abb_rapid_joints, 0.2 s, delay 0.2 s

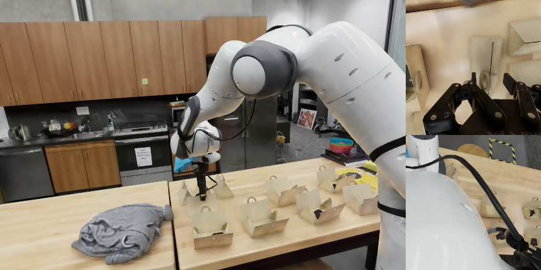R joints 54 37 -32 -108 26 138 108, 578 259 69, 0 0 -100, 98 -19 0, 55. Camera -216 438 539, 94 -24 -25, -26 -96 -7
MoveAbsJ [53.8,36.8,-31.6,-107.7,26.4,138.2,108.1], vmax, fine, tool0;
g_MoveTo 55.1;

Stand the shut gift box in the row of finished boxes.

MoveAbsJ [53.8,37.1,-31.6,-107.6,26.4,138.2,108.1], vmax, fine, tool0;
g_MoveTo 50.6;
